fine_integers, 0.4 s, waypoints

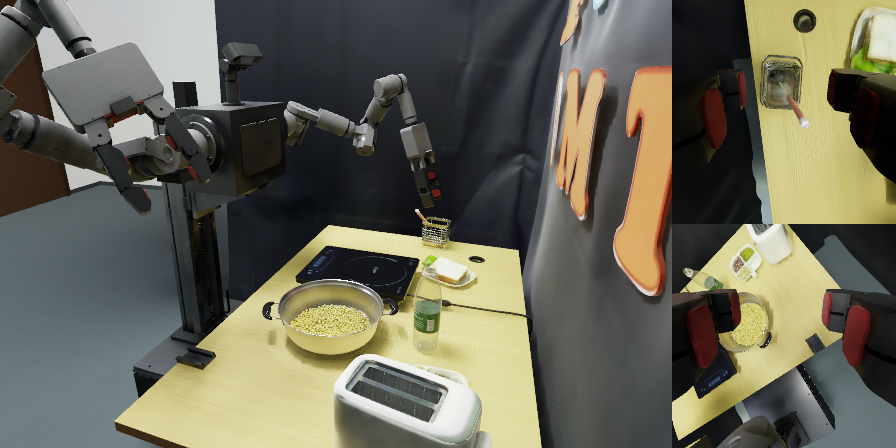R 180 -507 432, 55 -1 -83, -52 -78 -34, 106. L 573 427 191, 35 -7 -93, -18 -98 1, 106. Camera 750 -1147 652, -32 88 -34, 94 34 0
17952,-50681,43155,-26852,9399,-8162,10600,57292,42657,19072,30360,-2653,5575,10600

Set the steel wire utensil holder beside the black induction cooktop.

17957,-50670,43166,-26841,9400,-8156,10600,60567,43329,18867,30124,-2810,6643,10600
